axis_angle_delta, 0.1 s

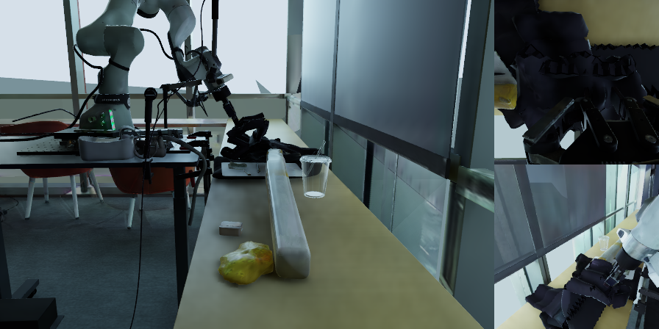R 462 205 166, 46 0 -89, -1 100 0, 35. Camera 512 -1566 365, 0 98 -22, 100 0 0

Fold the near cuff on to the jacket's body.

position: -0.1 -0.2 -1.1; rotation: -0.52 -0.84 0.16 0.3; gripper: 0.0
